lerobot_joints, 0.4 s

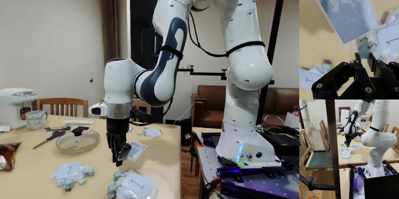R joints -11 15 28 -145 -22 161 -10, 441 166 86, 6 1 -100, -75 67 -4, 21. Camera 257 609 417, 16 -96 -23, -99 -16 1
{"j1.pos": -11.0, "j2.pos": 15.2, "j3.pos": 28.3, "j4.pos": -144.9, "j5.pos": -22.3, "j6.pos": 160.9, "j7.pos": -10.2, "grip.pos": 24}

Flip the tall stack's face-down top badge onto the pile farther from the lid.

{"j1.pos": -22.7, "j2.pos": 9.8, "j3.pos": 36.4, "j4.pos": -150.5, "j5.pos": -17.8, "j6.pos": 160.2, "j7.pos": -44.9, "grip.pos": 0}
